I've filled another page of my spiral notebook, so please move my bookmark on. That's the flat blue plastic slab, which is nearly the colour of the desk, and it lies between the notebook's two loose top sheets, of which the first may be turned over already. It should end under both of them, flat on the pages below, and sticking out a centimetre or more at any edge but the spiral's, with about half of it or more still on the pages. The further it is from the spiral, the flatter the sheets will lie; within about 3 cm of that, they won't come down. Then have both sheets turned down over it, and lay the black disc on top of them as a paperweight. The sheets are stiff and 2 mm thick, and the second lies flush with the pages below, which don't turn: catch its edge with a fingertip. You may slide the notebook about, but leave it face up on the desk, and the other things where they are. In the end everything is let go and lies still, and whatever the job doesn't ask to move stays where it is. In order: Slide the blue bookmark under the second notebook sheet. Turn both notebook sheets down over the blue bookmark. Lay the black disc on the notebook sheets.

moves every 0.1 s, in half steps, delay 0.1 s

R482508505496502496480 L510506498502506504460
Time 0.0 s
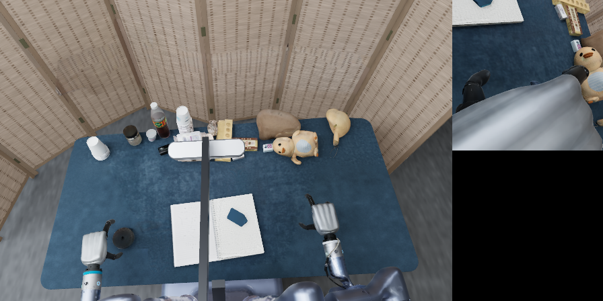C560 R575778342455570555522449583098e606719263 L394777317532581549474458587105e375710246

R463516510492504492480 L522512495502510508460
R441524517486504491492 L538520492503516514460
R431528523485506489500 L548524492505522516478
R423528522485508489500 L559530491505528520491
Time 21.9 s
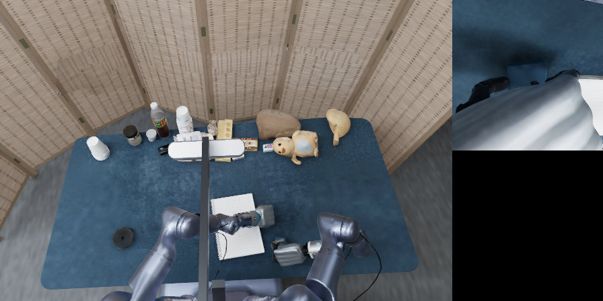C560 R552810313493593536402500481049e579713306 L527813339461592503588536531038e468704308

R478504497500502500490 L484494497
R476504495 L486492499
R474504495 L486488501
R472504495 L486484501
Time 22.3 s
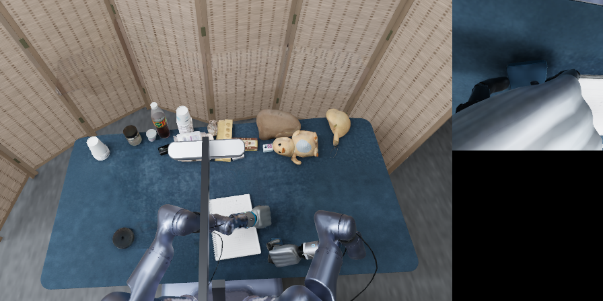C560 R547810312493593537402500481049e577712308 L523812339461592503588536531038e466702310

R466504494 L486480499
R460504494 L486478499
R446502493 L486478501
R438502493 L486480501
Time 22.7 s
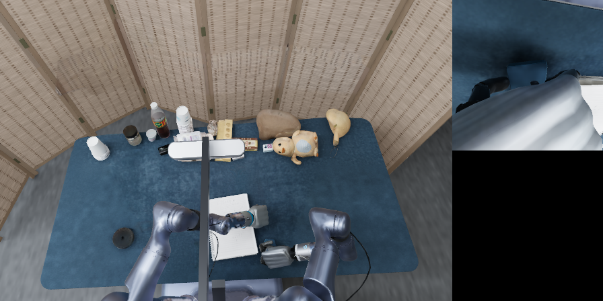C560 R538810311493593537402500481049e572711311 L520808338461592503588536531038e463698311

R430502493 L486482499
R430502493 L486486499
R434502493 L486490501
R442504493 L488492501
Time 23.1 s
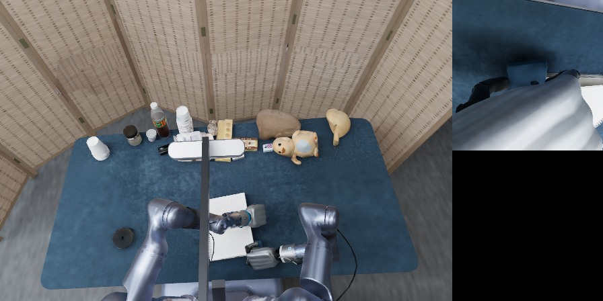C560 R526810310493593537402500481049e566709313 L517806338461592503588536531038e461695312

R456504494 L490494500
R466504496 L490496500
R478504497 L490496500
R484504497 L490496500
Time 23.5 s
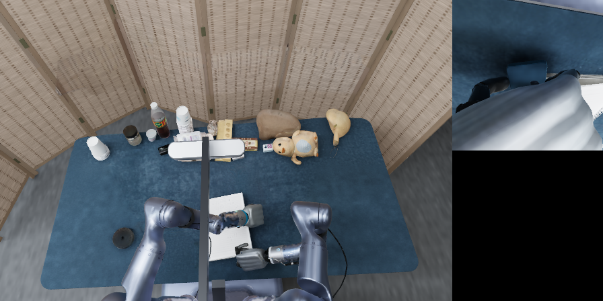C560 R517811309493593537402500481049e561709315 L515805338461592503588536531038e459694313

R494502498 L496496500
Re508500498
hold
hold
